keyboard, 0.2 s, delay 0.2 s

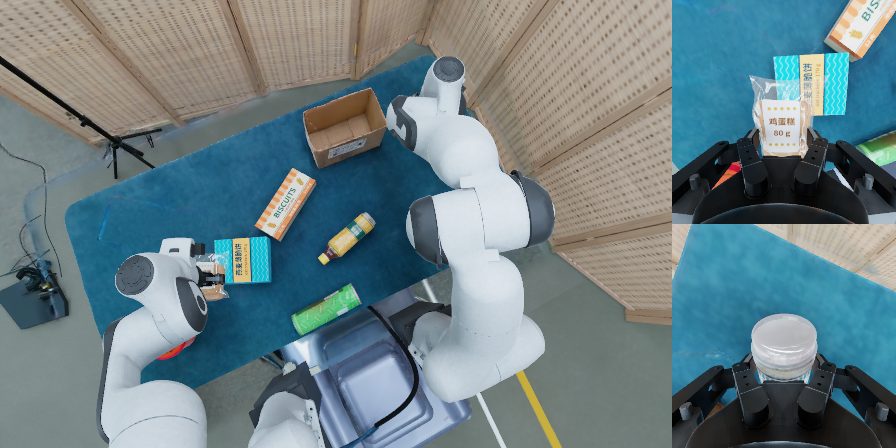R 290 1033 540, 10 99 14, 75 1 -66, 67. L -341 934 30, 1 100 0, 100 -1 2, 61. Camera 1101, 0 98 19, 100 0 0

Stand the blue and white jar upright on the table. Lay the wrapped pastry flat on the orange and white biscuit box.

R> d3 i3 l2 x40 L> d13 f4 w17 e2 x1
